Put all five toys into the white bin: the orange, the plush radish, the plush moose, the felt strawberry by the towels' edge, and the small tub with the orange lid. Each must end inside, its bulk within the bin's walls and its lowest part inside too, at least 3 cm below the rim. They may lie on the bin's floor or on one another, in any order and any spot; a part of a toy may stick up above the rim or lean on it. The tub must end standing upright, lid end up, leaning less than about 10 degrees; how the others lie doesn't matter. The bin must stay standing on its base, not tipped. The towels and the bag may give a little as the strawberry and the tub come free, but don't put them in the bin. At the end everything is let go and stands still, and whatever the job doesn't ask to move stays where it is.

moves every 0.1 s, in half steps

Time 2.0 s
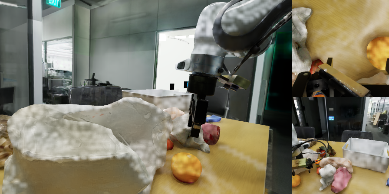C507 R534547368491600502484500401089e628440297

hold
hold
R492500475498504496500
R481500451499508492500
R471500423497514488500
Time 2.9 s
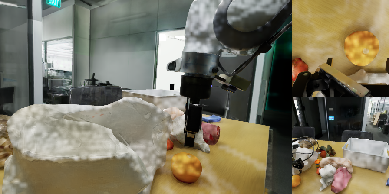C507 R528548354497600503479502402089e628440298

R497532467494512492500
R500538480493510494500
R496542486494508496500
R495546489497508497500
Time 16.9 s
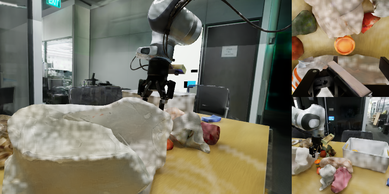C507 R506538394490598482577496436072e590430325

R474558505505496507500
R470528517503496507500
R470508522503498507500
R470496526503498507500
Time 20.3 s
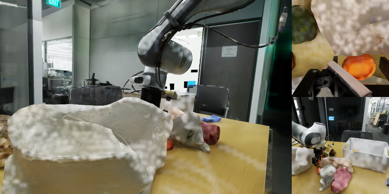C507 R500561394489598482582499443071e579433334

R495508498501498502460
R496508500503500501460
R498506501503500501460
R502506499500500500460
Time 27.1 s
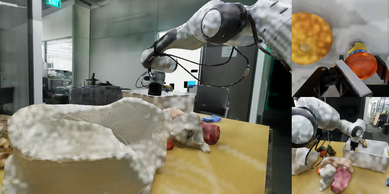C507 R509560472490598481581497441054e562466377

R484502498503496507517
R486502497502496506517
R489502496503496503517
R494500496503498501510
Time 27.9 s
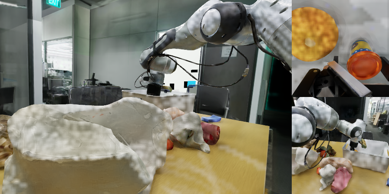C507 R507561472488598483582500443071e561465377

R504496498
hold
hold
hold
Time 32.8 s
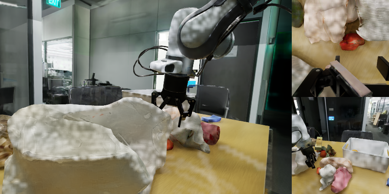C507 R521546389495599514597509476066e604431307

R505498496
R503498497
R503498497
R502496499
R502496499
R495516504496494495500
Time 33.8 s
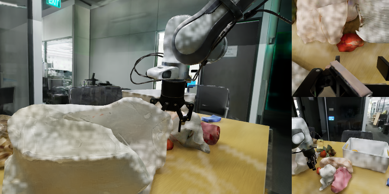C507 R521552389501599510598502479066e598430312

R483590521494490496500
R486582523497492499500
R491574525501494502500
R493558529511494500500
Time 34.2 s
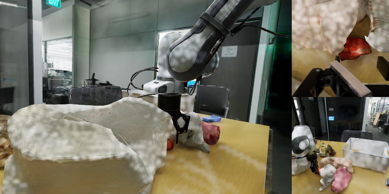C507 R520563391503600509598499482066e591430320

R495544533520496500500
R494530522518498501500
R492522508510500502500
R494516501504500505500
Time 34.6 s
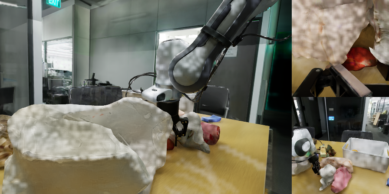C507 R520566394505599516598498483066e588430323

R493512499
R494512501502498506460
R496512500502498506460
R497512499502500504460
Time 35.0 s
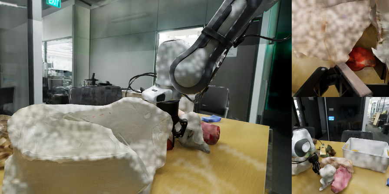C507 R519567395503598517599500483055e588430323

R499510498501500502460
R499508498500500500460
R500508496498500501460
R500508496
R500508496
R500508496
R500506496
R499498483487500501490
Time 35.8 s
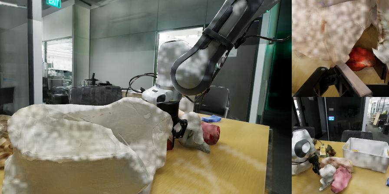C507 R519567395503598518599501483055e588430323

R496490471477500503490
R497468468479498502490
R497444468483496501490
R498402470488496498490
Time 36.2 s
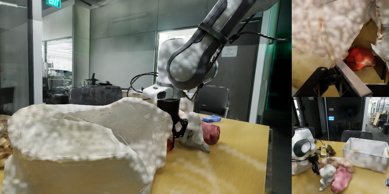C507 R519565392502599511598500481055e589430322

R496362476493496499490
R497330482494494501490
R497312484494494502490
R499326494495494504490
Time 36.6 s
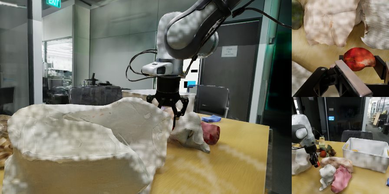C507 R519545393503599511598499481055e597430313

R500344504493494505490
R501384506493494503490
R499416509490494502490
R497450499489494500490
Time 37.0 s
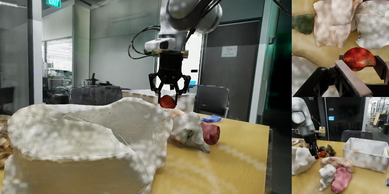C507 R519529396502599513598501480055e602431308

R496468491489494500490
R494478487489492500490
R496482485489492500490
R494484485490492502490
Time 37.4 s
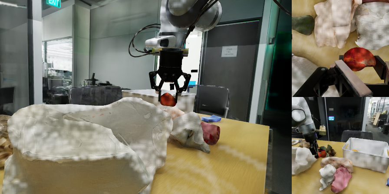C507 R519528397502599512598500481055e602431309

R494482485490494502490
R494484487490496502490
R496488491494496501490
R498494494
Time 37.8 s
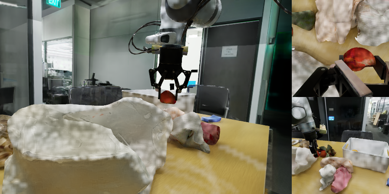C507 R519525395501600509599500483055e602431309

R498500496
R499504498
hold
hold
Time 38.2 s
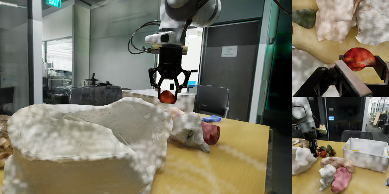C507 R519525395502600508599500484055e602431309

hold
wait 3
R500494526503506501490
R502488551503510501490
R504478594504518498490
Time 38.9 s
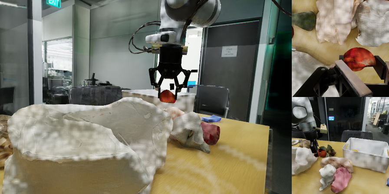C507 R519524398501600508598501482055e601430311

R504472631504526498490
R505472663505532496490
R506474680505534491490
R504480688504536489490
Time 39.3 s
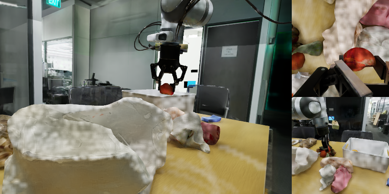C507 R520519419500600510595503469055e594430321

R501484689504538489490
R499492690504538489490
R500496692504538489490
R500500694505538491490
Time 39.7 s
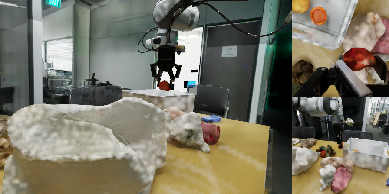C507 R521518445504599511588502453055e583433338

R500500694505538491490
R501502695505538491490
R499502696505538491490
R495530676505536491490
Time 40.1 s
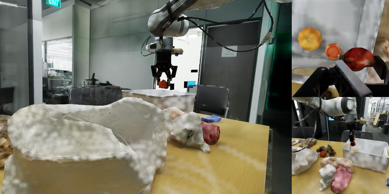C507 R523518471508599512579501439055e572443356

R494556657504532494490
R491594611503524497490
R491618569501516497490
R490630537502510499490
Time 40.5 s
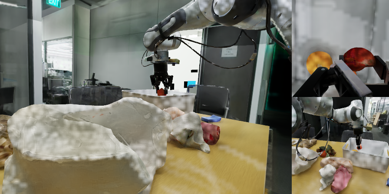C507 R523533486513599511573498432055e566456370

R490628522503508503490
R494624511505506502490
R498624505506506504490
R501608502503506503490
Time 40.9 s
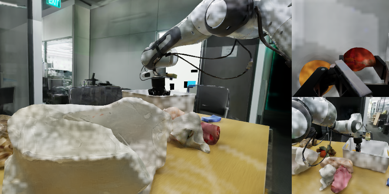C507 R522553488513599511573498432055e563461374

R502594499503506503490
R501570502503506503490
R501556502506506504490
R500532504506506504490
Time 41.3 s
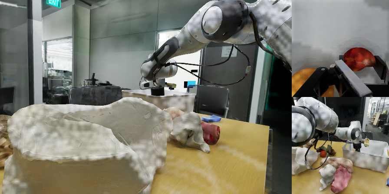C507 R522564487513599510573497431055e562464376

R502516504506506504490
R502504504503506503514
R501500502503504503512
R501500502503504503512
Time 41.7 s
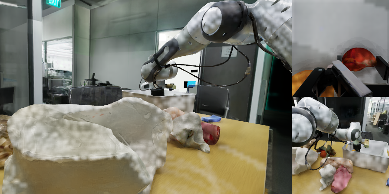C507 R522565487513599511572498431064e562465376

R501500502503504503506
R501500502503504503500
hold
hold
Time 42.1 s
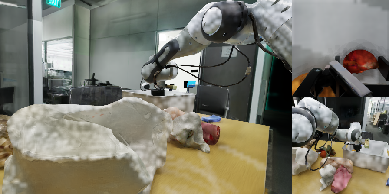C507 R522566488512599512571500430067e562465376

R500498496
R499496494
R500494496
R501494497
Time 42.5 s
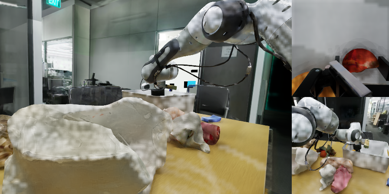C507 R521566488512599512571500430067e562464376

R504496498
hold
hold
hold
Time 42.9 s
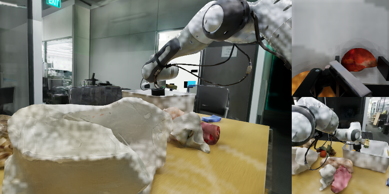C507 R522565488512599512571500430067e563464376

hold
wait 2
R495476498
R491450495
R491410493
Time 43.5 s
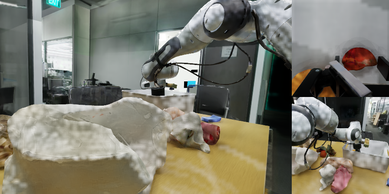C507 R521562488511598513571501430067e563462375

R494380492
R499350494
R502332499
R502328499
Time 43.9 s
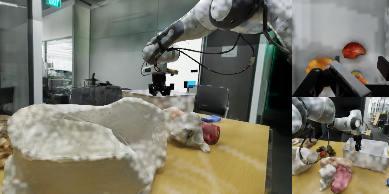C507 R521541488511598514570502429067e565457371

R497332499
R485366480496510500500
R472398464496524502500
R450442434498550505516
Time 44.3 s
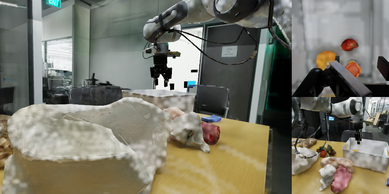C507 R520519485511598514564503423068e566453368

R433472411497572508516
R421494388498586510513
R421508373498592512505
R424512363499594513500
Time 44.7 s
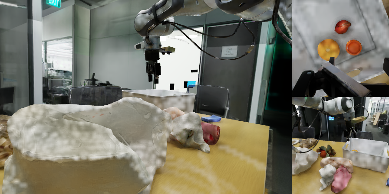C507 R508517471512599511526507404083e564450362

R428512359499594513500
R430510362500596515500
R431510364501596517500
R430512367502596519500
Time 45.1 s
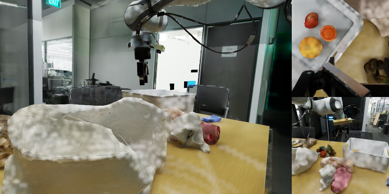C507 R496519451510599507477509403083e564444353

R431512369503596518500
R431512369503598516500
R431512369503598516500
R429512370501598517500
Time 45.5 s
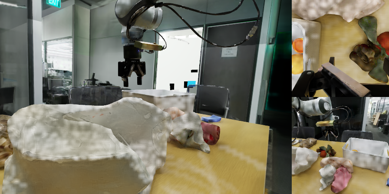C507 R484520432506600507433509426083e565440344

R429512370502596519500
R432518377501596517500
R434522382501596517500
R446548406499578513500
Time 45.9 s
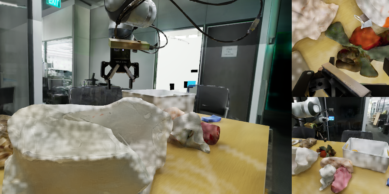C507 R473523414502600508406504466083e567437338

R458572429498558512500
R477598462499534507500
R489612485497520503500
R494598501496510502500
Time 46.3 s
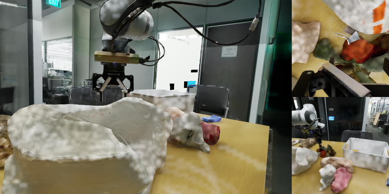C507 R470536406500600508401501484083e566437337

R492580508498506501500
R491546510
R491522510
R492506512
